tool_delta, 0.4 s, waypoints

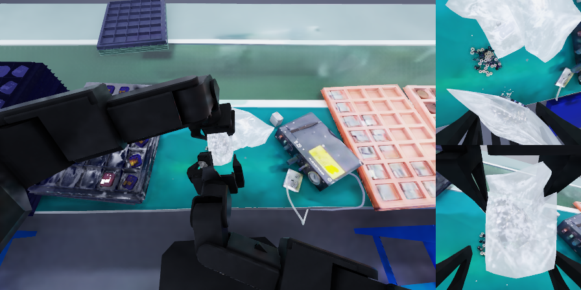R 5 478 230, 11 33 94, 97 -24 -2, 87. L 4 452 292, 24 97 0, 97 -24 -3, 64. Base. Camera 603, 0 87 50, 100 -1 0

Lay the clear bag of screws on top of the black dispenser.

R501499512500500500501 L500500500500500500490 B500500500
